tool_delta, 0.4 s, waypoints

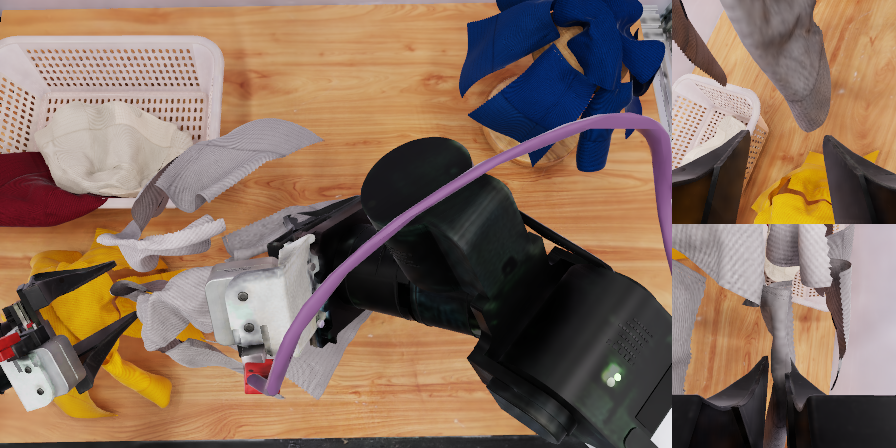R -37 445 125, -80 53 27, -13 -59 79, 12. L -233 584 94, 80 28 52, 37 44 -81, 55. Camera 823, 0 96 28, 100 0 0

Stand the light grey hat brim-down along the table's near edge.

R503502498499501499488 L504498470504491477501
